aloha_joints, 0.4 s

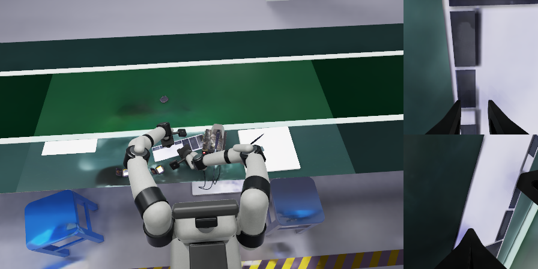R joints -60 9 -100 -81 -1 34 -1, 452 101 10, 56 40 -73, 59 43 69, 0. L joints -72 18 -96 -55 33 31 -46, 500 176 19, -1 0 -100, -97 -22 1, 24. Camera -155 15 1268, 49 -2 -87, -6 -100 -1
[-1.255, 0.317, -1.668, -0.961, 0.572, 0.549, -0.800, 0.26, -1.045, 0.150, -1.752, -1.410, -0.020, 0.586, -0.020, 0.00]

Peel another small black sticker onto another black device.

[-1.255, 0.317, -1.660, -0.964, 0.569, 0.542, -0.790, 0.28, -1.042, 0.150, -1.757, -1.408, -0.014, 0.586, -0.035, 0.00]
